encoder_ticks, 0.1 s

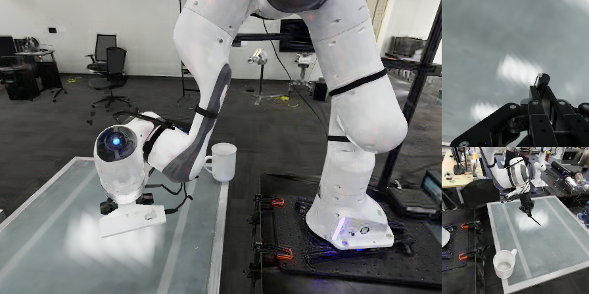R joints -3 27 16 -124 -65 141 128, 570 62 63, 24 -41 -88, 89 46 3, 10. Camera 267 599 580, 8 -88 -47, -100 -10 1
2012,2359,2229,637,1309,3654,3501,10

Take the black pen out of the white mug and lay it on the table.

2029,2419,2216,687,1296,3633,3512,0
